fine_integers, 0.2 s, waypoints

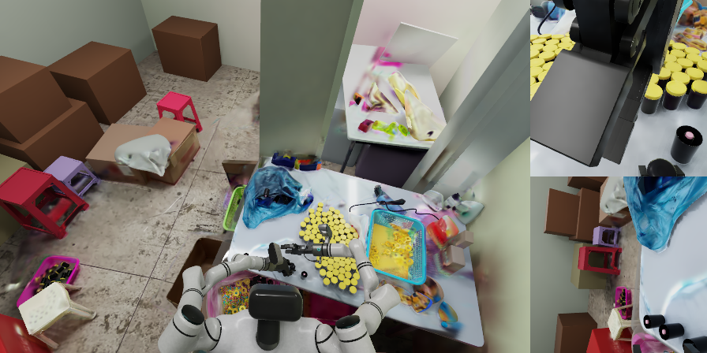R 393 -81 168, 16 87 -47, 1 -47 -88, 49. L 354 -119 45, 19 -75 -64, -97 -25 1, 29. Camera -114 29 1328, 63 1 -78, 5 -100 3
39298,-8083,16813,-20578,895,-1757,4914,35416,-11934,4462,19395,-14932,9052,2873

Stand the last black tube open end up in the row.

39297,-8075,16822,-20614,854,-1731,4970,37351,-6597,10482,17788,-17212,10713,0
